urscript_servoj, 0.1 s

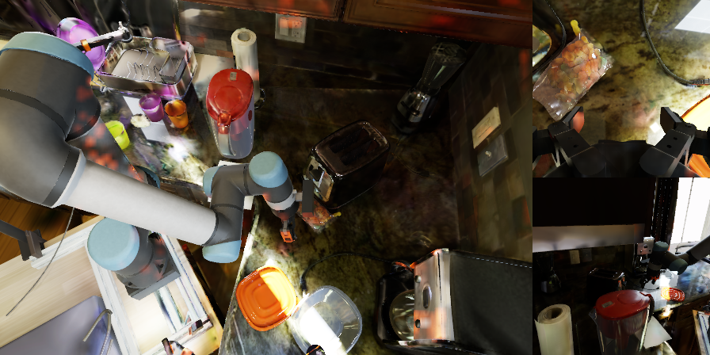R joints -215 -88 136 -153 -94 1, 429 -156 105, 19 -21 -96, -60 -79 5, 85. Camera 195 -385 962, 25 41 -88, 85 -53 0
servoj([-3.7527, -1.5420, 2.3678, -2.6731, -1.6357, 0.0220])
rq_move(1)

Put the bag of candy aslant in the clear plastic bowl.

servoj([-3.5241, -1.4049, 2.3776, -2.8861, -1.7656, 0.4646])
rq_move(0)
